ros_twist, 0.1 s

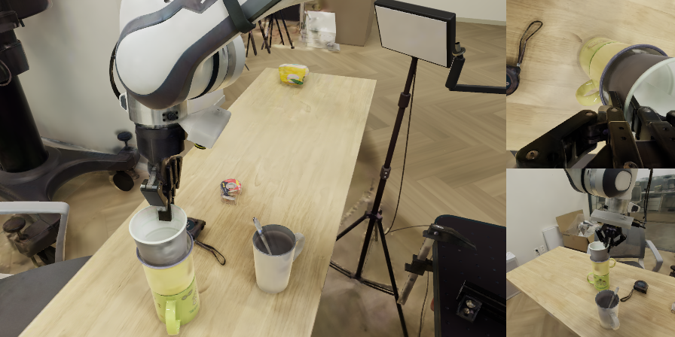R 646 -20 223, -5 21 -98, -21 95 22, 7. Camera 346 368 663, 27 -76 -59, -94 -34 0

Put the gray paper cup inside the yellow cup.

twist: {linear: {x: 0.000, y: 0.000, z: 0.000}, angular: {x: 0.00, y: 0.00, z: 0.00}}
gripper: {position: 0.007}
